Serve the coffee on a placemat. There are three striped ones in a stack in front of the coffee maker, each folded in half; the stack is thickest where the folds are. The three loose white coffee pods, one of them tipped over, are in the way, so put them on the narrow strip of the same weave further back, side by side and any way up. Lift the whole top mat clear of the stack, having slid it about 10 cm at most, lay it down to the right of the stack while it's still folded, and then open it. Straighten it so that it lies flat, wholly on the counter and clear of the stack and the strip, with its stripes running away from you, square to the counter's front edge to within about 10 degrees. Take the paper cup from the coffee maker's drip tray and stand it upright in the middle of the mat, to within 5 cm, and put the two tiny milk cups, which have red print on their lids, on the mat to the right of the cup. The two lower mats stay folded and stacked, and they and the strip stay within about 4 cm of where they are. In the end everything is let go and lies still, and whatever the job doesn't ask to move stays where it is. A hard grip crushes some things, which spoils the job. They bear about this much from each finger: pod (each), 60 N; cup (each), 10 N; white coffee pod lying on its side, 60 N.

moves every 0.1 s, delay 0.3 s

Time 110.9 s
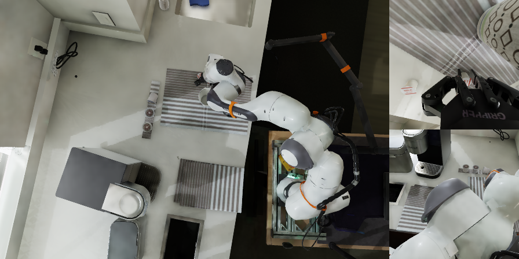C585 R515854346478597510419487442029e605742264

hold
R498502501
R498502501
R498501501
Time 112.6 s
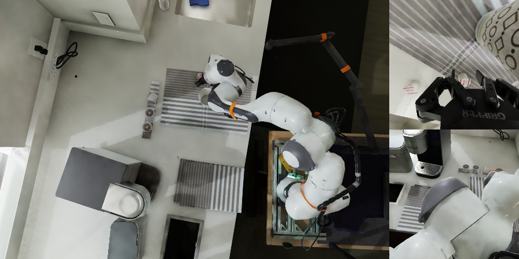C585 R515853345477597510419487442056e606740263

R547466546497472486500
R547480555497468484500
R542492560497468485500
R531502554497473487500
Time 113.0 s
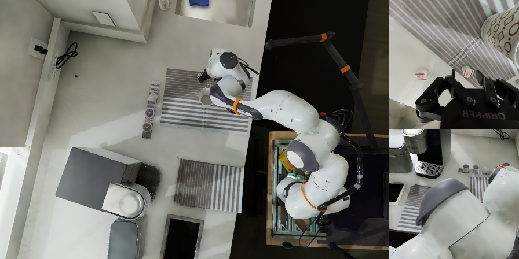C585 R522842352482598507428492431056e608740264

R523507548497477489500
R515507537498483491500
R509504529500487492500
R504502519501492494500
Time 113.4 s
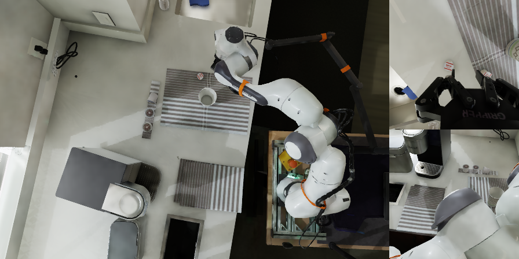C585 R535839367493600500450497413056e609748270

R501499512501496495500
R501498507501498495500
R503497505501499495500
R504498504502499495500
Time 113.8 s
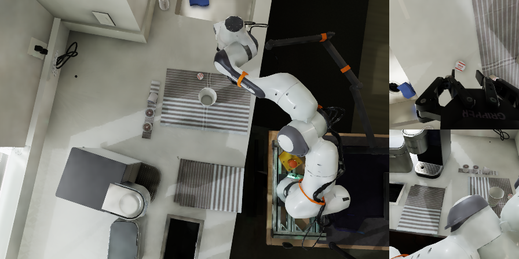C585 R536841372495600499459497409056e606757274

R505498504502499495500
R504499503501500496500
R502499502
hold
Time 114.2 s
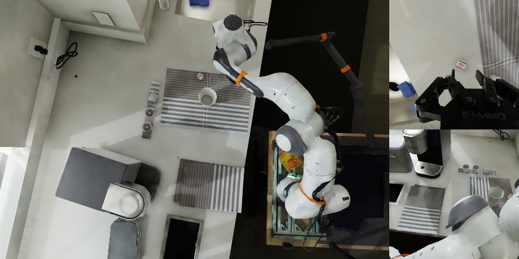C585 R536840373497600499460498408056e605759275

hold
hold
hold
hold
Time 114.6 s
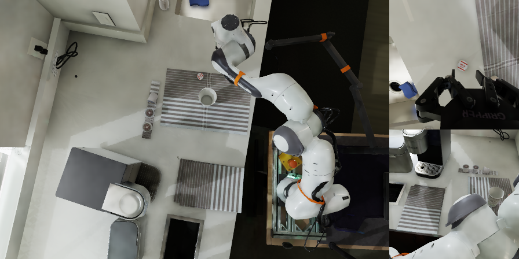C585 R537840374500600500460500408056e603760274

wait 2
R500506498
R500512498
R500524497
R500535498
R500538499
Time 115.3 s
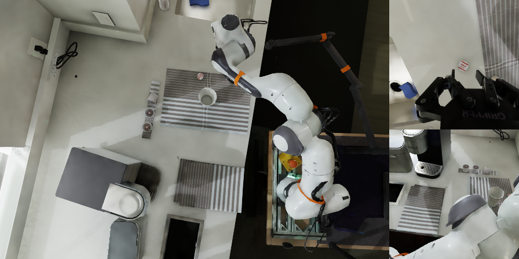C585 R537841374500600499460499408056e603761275

R499537500
R499527500
R499519500
R499509500502501501472
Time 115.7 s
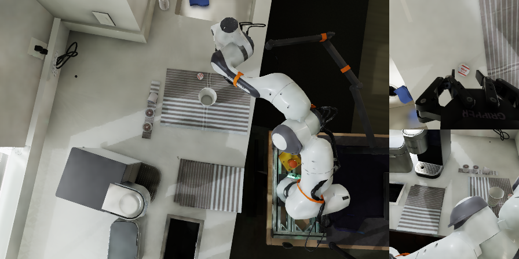C585 R537850373500600498461498408056e603764276

R499504500502501501472
R499502500502501501476
R499501499502501500486
hold
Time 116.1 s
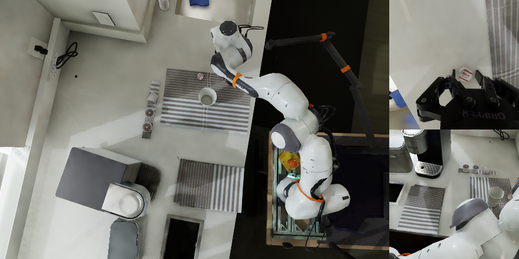C585 R537855373500600498461498408043e603766277

hold
R500493498
R501484497
R502470488501492500500
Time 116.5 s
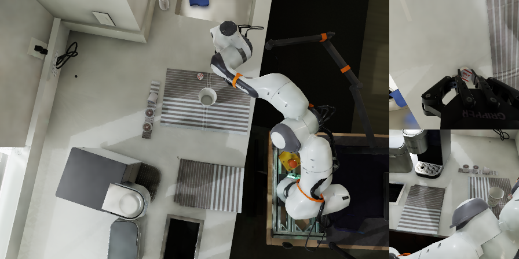C585 R537855374500600499461499408029e603765276

R501457479500483500500
R500462465500470500500
R501472454499461500500
R503484447499456499500
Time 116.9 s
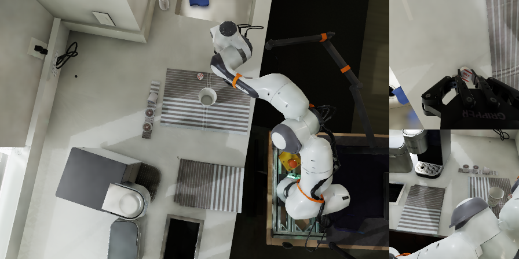C585 R536851373500600500464500407029e604761275

R504493444499454499500
R505496444500453499500
R504495444500453500500
R505500448501456500500
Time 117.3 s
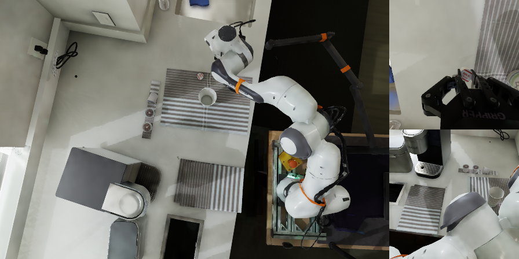C585 R534844362500600500502500400029e608750271

R505505452501458500500e514468478
R506516466501470500500e508480486
R505524479501481500500
R504521490501490501500
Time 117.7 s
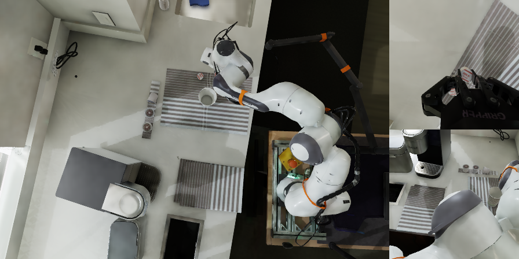C585 R533846347500600499544499410029e613742267

R504516498501494501500
R501507502501496501500
R499500504501496501500
R497498504500496501500
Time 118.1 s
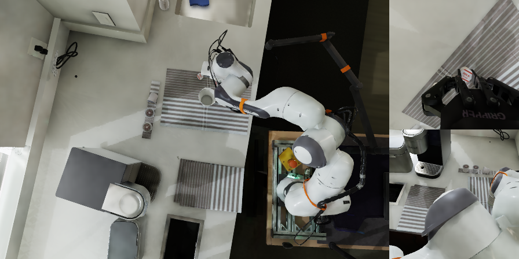C585 R535854341501600499555499417029e614740265

R497497504500497502500
R497497504500497502500
R497497504500497502500
R497498503
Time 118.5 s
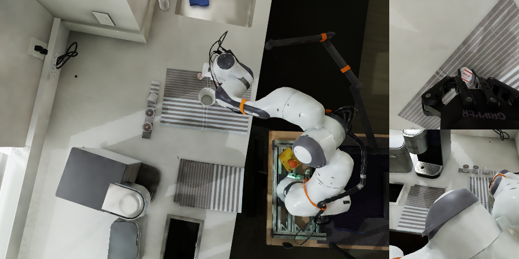C585 R536855341501600499556499417029e614740266

R497498503
R497498502
R497498501
R497498500
